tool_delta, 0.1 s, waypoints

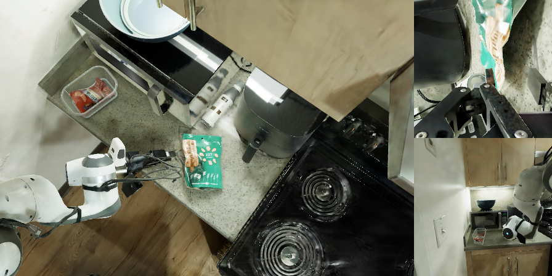R -122 1314 274, 87 43 25, -41 90 -13, 41. Camera 1373, 0 97 25, 100 0 0

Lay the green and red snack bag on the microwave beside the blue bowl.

R496491500503500500499
